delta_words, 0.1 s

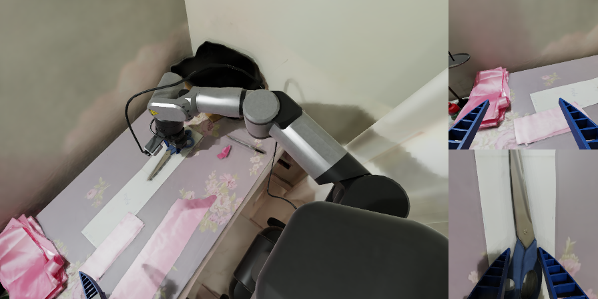R -192 738 329, -16 98 -11, -80 -7 60, 42. L -378 583 -115, -62 25 75, 78 3 63, 102. Camera 757, 1 92 40, 100 -1 0

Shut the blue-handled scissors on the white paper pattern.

R down 1 away 1 tipaway 1 open 17
